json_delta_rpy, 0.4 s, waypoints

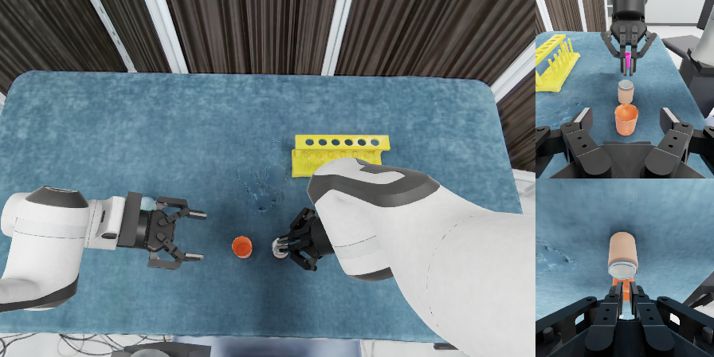R 306 -13 97, -5 65 -76, -100 -9 0, 9. L 296 165 137, 8 -89 -45, -100 -9 1, 75. Camera 137 -2 859, 38 5 -92, 10 -99 -1

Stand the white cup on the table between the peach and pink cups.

{"right": {"position": {"x": 1.6, "y": 4.4, "z": -8.9}, "rotation": {"roll": -0.6, "pitch": 0.1, "yaw": -0.2}}, "left": {"rotation": {"roll": 0.0, "pitch": 0.1, "yaw": 0.0}}}
